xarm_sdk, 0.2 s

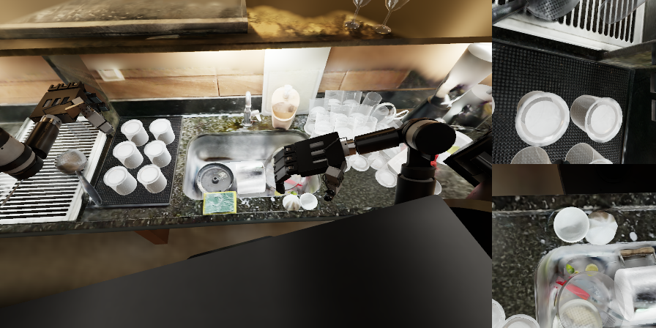R 279 -294 163, -18 -37 -91, -78 -52 36, 114, tips -113 -41 144, -160 -172 129, -135 -193 129, -109 -213 122. L 673 342 219, -6 -14 -99, 83 55 -12, 101, tips -110 48 141, -151 163 136, -125 183 134, -97 199 126. Base. Head -14 57. Camera 40 -17 769, 53 -13 -84, -24 -97 0
right.set_servo_cartesian([278.9, -294.0, 162.9, 158.3, -11.4, -51.9])
right.set_gripper_position(850)
right.move_thumb(-112.7, -41.5, 143.7)
right.move_index(-160.4, -172.2, 129.4)
right.move_middle(-134.7, -193.5, 129.1)
right.move_ring(-108.5, -212.9, 121.6)
left.set_servo_cartesian([672.9, 342.0, 219.1, -172.8, 4.6, 123.9])
left.set_gripper_position(752)
left.move_thumb(-109.8, 48.2, 141.4)
left.move_index(-150.5, 163.2, 135.8)
left.move_middle(-124.5, 183.1, 133.7)
left.move_ring(-96.7, 199.2, 125.9)
base.move(0.0, 0.0, 0.0)
head.move(-14.2, 57.3)

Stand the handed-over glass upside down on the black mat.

finish()
